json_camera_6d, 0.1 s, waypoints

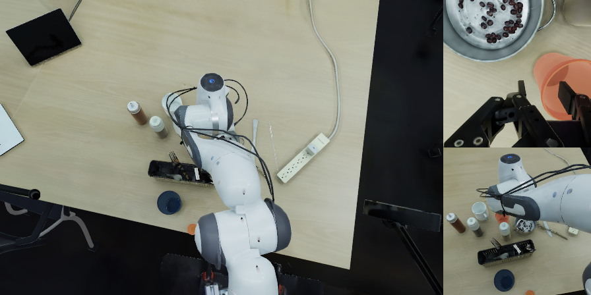R -62 -101 1280, -9 27 96, -98 12 -13, 44. Camera 1284, 0 -26 -97
{"arm": {"position": [-0.062, -0.101, 1.280], "rotation": [0.154, 0.954, -0.256, -0.984, 0.124, -0.129], "gripper": 0.044}}

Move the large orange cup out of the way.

{"arm": {"position": [-0.062, -0.101, 1.279], "rotation": [0.153, 0.953, -0.263, -0.983, 0.121, -0.134], "gripper": 0.040}}
